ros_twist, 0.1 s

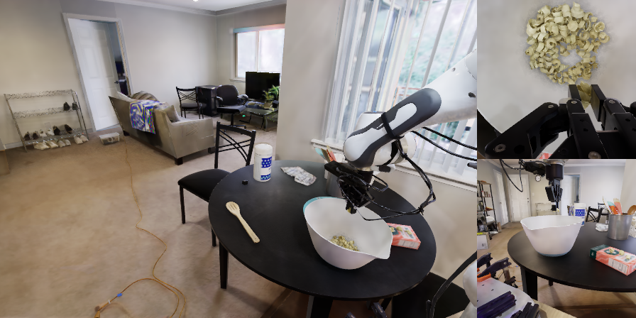R 434 -59 211, -1 0 -100, 100 7 -1, 17. Camera -98 523 706, 87 -26 -41, -29 -96 1

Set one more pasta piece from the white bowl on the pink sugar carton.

twist: {linear: {x: 0.027, y: -0.149, z: 0.002}, angular: {x: 0.00, y: 0.00, z: 0.00}}
gripper: {position: 0.017}
